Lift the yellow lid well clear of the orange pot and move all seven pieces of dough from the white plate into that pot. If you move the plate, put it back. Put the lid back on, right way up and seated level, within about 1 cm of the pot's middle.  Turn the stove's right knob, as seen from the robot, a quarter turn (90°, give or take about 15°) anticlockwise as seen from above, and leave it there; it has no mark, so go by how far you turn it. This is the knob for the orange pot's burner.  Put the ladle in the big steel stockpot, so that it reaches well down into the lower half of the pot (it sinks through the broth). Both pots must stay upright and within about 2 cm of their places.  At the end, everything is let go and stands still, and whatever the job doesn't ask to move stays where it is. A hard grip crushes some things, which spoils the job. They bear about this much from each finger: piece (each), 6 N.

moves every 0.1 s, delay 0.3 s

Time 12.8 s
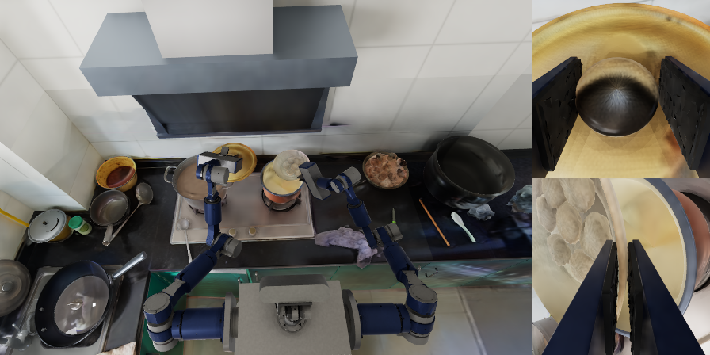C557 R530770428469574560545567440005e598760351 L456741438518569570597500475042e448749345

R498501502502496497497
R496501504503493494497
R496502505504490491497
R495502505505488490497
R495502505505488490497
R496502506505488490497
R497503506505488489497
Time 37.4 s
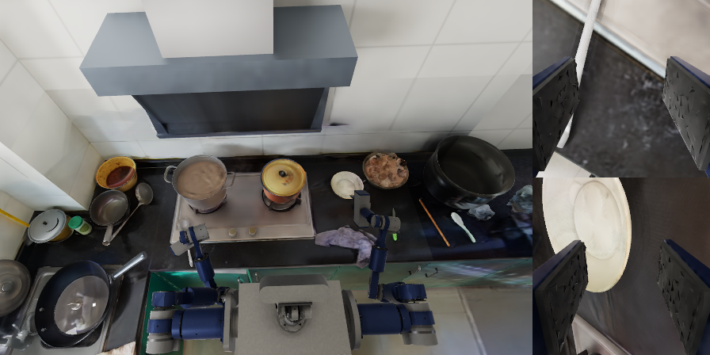C557 R598814421500573569502569427040e603800310 L404819366486595528584497554048e442796304

L499502493501506501500e489503487
hold
hold
hold
hold
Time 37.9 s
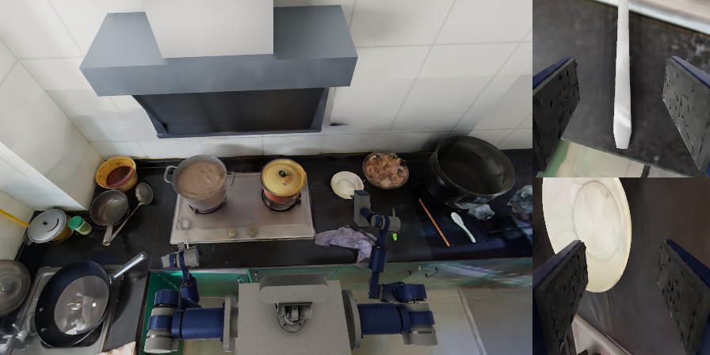C557 R598814421500573569502569427040e603800310 L399822358488592537595500531048e427805285

L500502501502500501495
L499504502504500501495
L499508504508500502488
L499511507513501504489
L499508502507501503500
L499507499504500501492e509497477
L499508503507500502493e511495469
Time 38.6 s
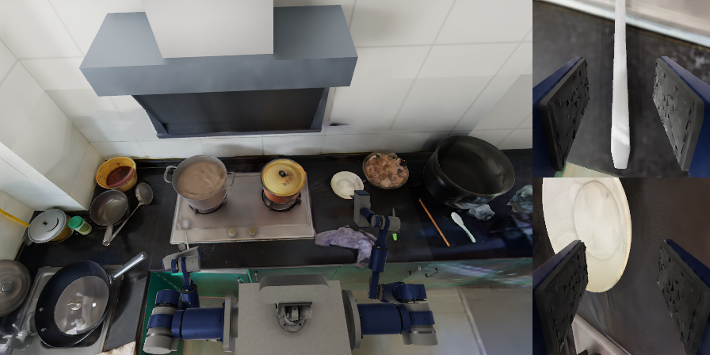C557 R598814421500573569502569427040e603800310 L399824360485587547595500530035e428805276

L500510501506500502500
L500509500505500501500
L500508499504500501500
L500507499503500501500
L500504499501499500473
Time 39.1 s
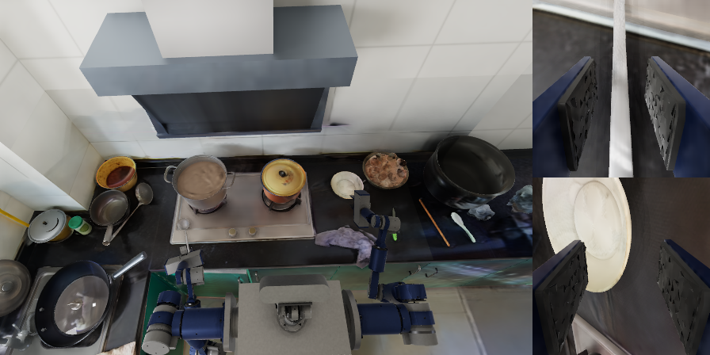C557 R598814421500573569502569427040e603800310 L398828362482580558596500529027e432803259

L500501499500499500473
L500500500500500500490
L500500500500500500490
L500500500500500500490
L499495501500499500490
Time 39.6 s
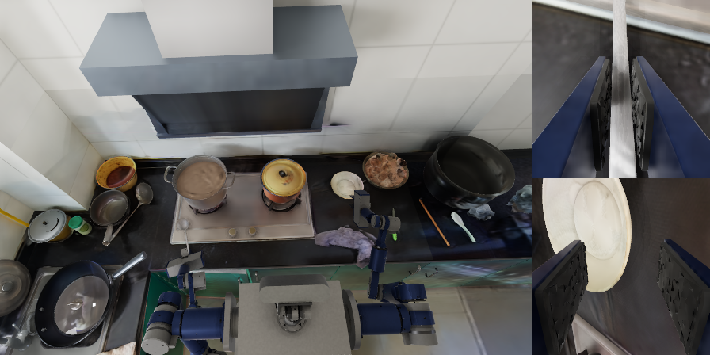C557 R598814421500573569502569427040e603800310 L398830361481577560595500530010e434802253

L499489503499498500490
L499489503
L499488505499496499490
L498488506498493499490
L498487507498493499490
L498488507498493499490
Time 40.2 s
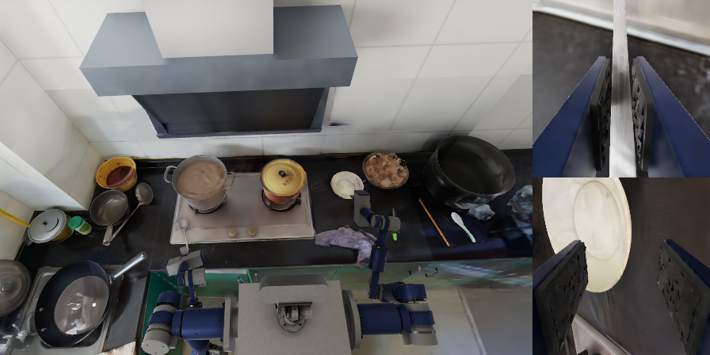C557 R598814421500573569502569427040e603800310 L398827362480579558595500533010e435803259

L499492505499496499490
L499493504499497499490
L499492505498495499490
L499494504499497500490
L500498502
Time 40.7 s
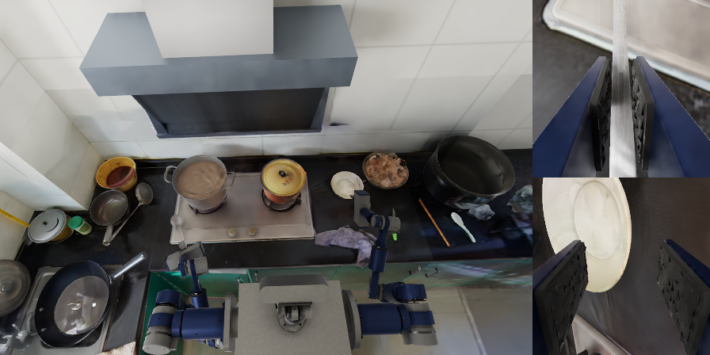C557 R598814421500573569502569427040e603800310 L397821365475581553590500543010e439803272

Le505499499
Le505499499
hold
hold
hold
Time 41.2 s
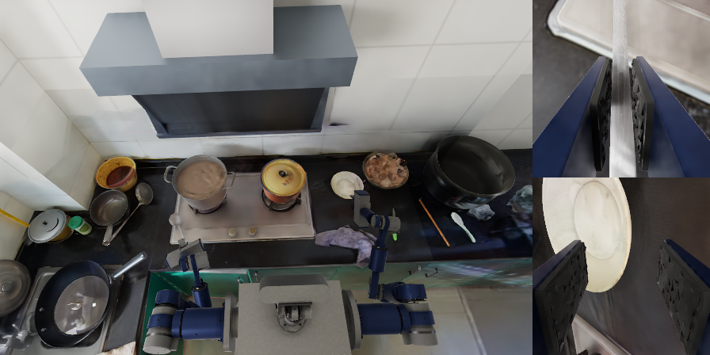C557 R598814421500573569502569427040e603800310 L397819366474582551589500546010e441803278

L500494504502499499490e500500505
L501478516506495496490e498499521
L502459529511491493490e495497541
L502442536515489490490e492492555
L502432536516488488490e491486563
L503428533516488488490e491479565
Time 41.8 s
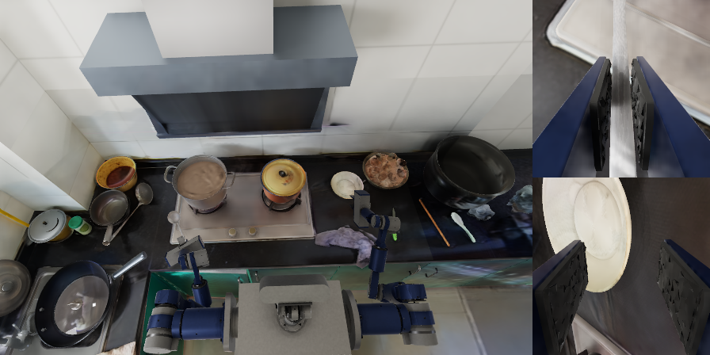C557 R598814421500573569502569427040e603800310 L397813370474580554586494550010e440802284

L502433525515490489490e492477556
L501447516512492491490e493479542
L501467509508495495490e496486525
L500487504503499498490e499495509
L500498501
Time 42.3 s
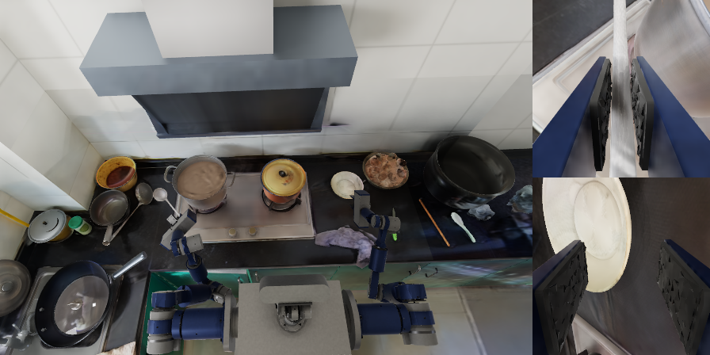C557 R598814421500573569502569427040e603800310 L397780386476568570569462561010e435794313

hold
hold
hold
L503498504e500499501
L512493514501502499490e498495508
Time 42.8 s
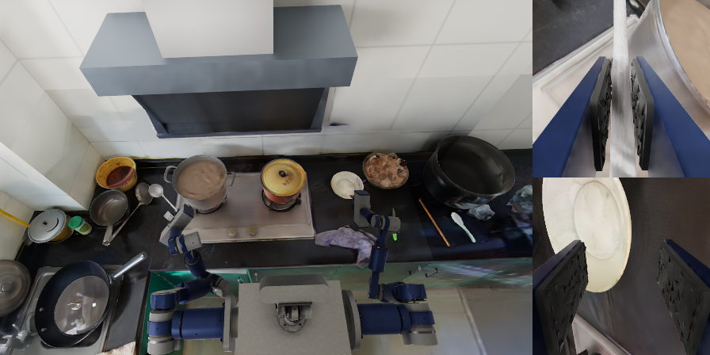C557 R598814421500573569502569427040e603800310 L397774388476565572566457562010e433790320

L524488526501504497490e496489516
L533484536499506496490e494482525
L540481542498507495490e492475531
L544480543497506493490e490470533
L544481540494505492490e489464535
L541481534492503492490e489459535
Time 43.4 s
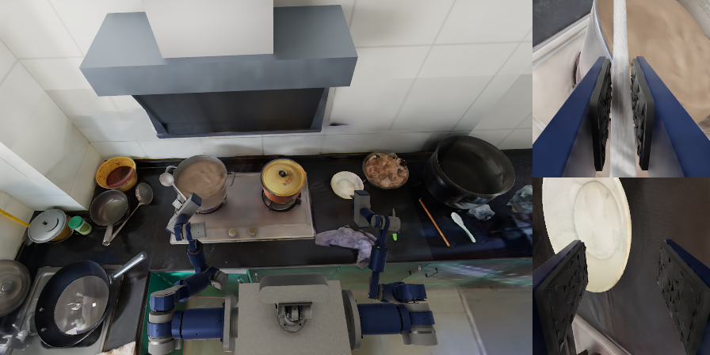C557 R598814421500573569502569427040e603800310 L409769401484567573567453557010e431784327

L536482528490500492490e489455532
L530484521488498491490e489454528
L524485514487497491490e489454524
L519484508488495491490e490456519
L512487503488494492490e491461514
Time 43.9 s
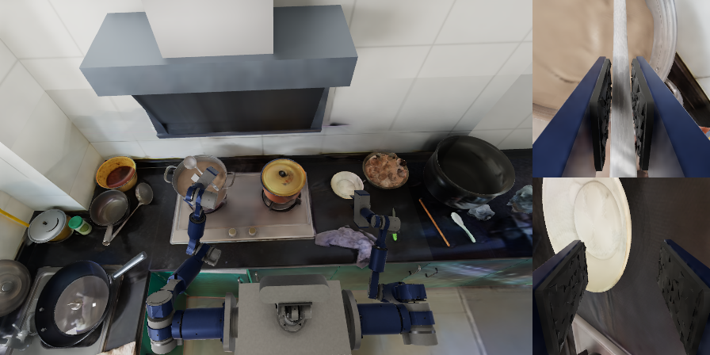C557 R598814421500573569502569427040e603800310 L430760420499578563562451562010e425765344

L509488500490494494490e493466510
L506490499493495495490e495475506
L502493499496497497490e497485503
L501497499e499494501
hold
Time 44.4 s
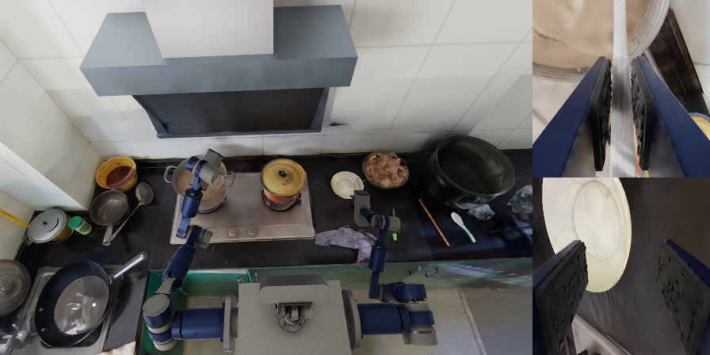C557 R598814421500573569502569427040e603800310 L438754423506589545547458577010e420745353

hold
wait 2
L498503500498500498490
L497506500496500496490
L495509500495499495490
L494511500494499494490
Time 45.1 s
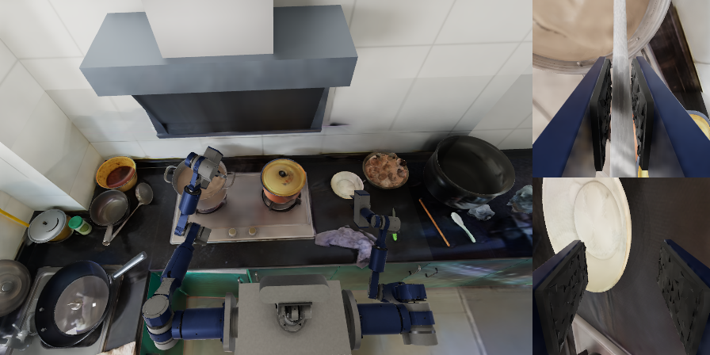C557 R598814421500573569502569427040e603800310 L438753423508590543545459579010e419741354

L494512500493499493490
L497507500496500495490
L496507501496500495490
L494511501494499494490
L494512500494499493490
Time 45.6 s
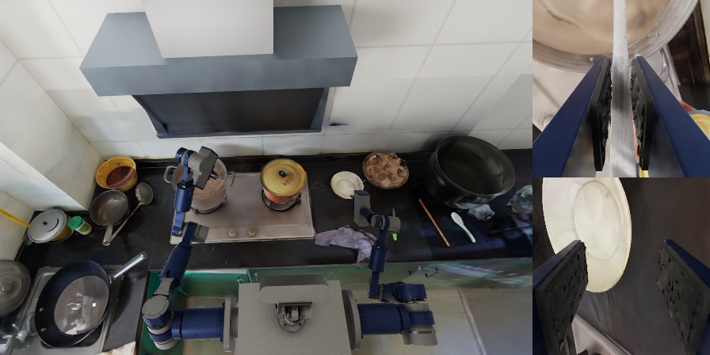C557 R598814421500573569502569427040e603800310 L435758423516593533539463584010e417741353

L496508500495499495490
L496508500495499495490
L494510500494499493490
L493512500493499493490
L495509500495499495490
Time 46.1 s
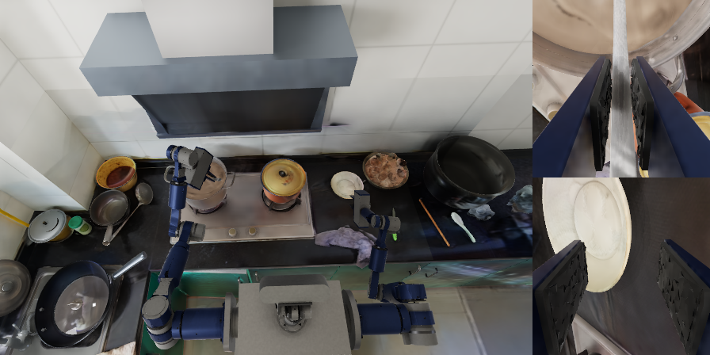C557 R598814421500573569502569427040e603800310 L433763422526593524534467588010e414740353

L496508500496499495490
L496511500494499493490
L495512500493499493490
L496507500496500495490
L498508500497500496490
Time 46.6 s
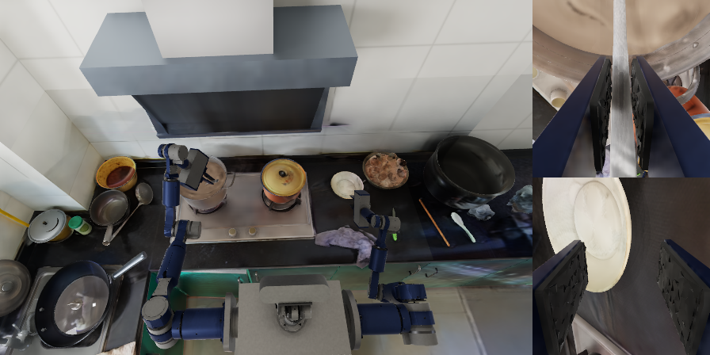C557 R598814421500573569502569427040e603800310 L430769422537592515528473592010e410738353

L499512499496499495490
L499511499496499496490e489499499
L500509499497500497490e490499499
L501511499497500497490
L501507500498500499520
